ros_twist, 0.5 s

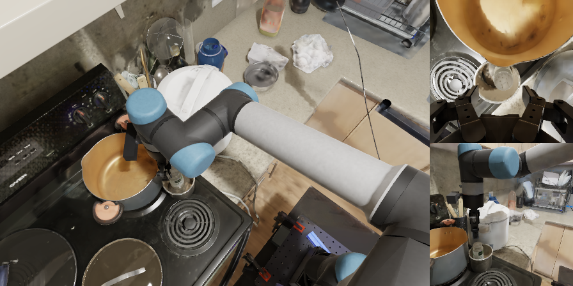R 554 82 167, 0 0 -100, 67 -75 0, 61. Camera 256 231 874, 30 -36 -88, -77 -64 0

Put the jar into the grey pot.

twist: {linear: {x: 0.001, y: -0.002, z: -0.027}, angular: {x: 0.00, y: 0.00, z: 0.00}}
gripper: {position: 0.061}
